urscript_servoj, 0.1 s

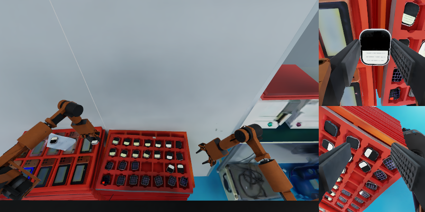R joints 122 -70 -114 -84 40 91 84, 430 -229 121, 18 25 -95, -85 -44 -28, 54. L joints -117 -72 124 -76 -32 85 -28, 544 395 115, 6 -10 -99, 5 -99 10, 40. Torso joints 390. Base. Camera 55 1 926, 69 0 -72, 0 -100 0
servoj([2.1366, -1.2229, -1.9966, -1.4646, 0.6983, 1.5945, 1.4730]) # right
rq_move(64) # right
servoj([-2.0346, -1.2568, 2.1563, -1.3220, -0.5651, 1.4786, -0.4949]) # left
rq_move(113) # left
set_torso([0.390])
set_base([0.000, 0.000, 0.0000])

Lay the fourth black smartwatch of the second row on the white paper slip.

rq_move(61) # right
servoj([-2.0472, -1.2094, 2.1033, -1.2418, -0.5568, 1.4398, -0.4212]) # left
rq_move(153) # left
set_base([0.000, 0.000, 0.0024])
